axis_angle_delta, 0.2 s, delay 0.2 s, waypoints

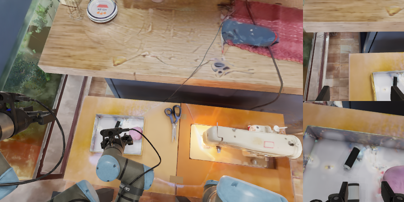R 358 92 82, 50 12 -86, 23 -97 0, 51. L 384 320 350, 54 -2 -84, -3 -100 0, 87. Camera 220 -114 985, 34 8 -94, 10 -99 -4

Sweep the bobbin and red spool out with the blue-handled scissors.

right position: 5.2 -10.8 2.5; rotation: -0.23 0.97 0.04 10.4; gripper: 8.0
left position: 0.0 0.0 0.0; rotation: -0.50 -0.25 0.83 0.1; gripper: 8.8
